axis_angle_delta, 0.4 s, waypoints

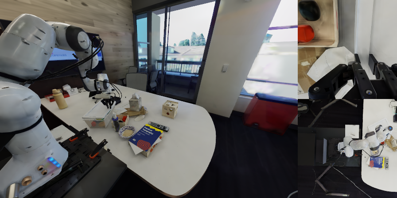R 532 241 148, -1 -1 -100, -46 89 -1, 23. Camera -6 -540 655, 78 45 -44, 49 -87 -1

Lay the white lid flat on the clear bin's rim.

position: 0.0 0.1 -0.6; rotation: 0.35 -0.12 0.93 2.1; gripper: 0.8
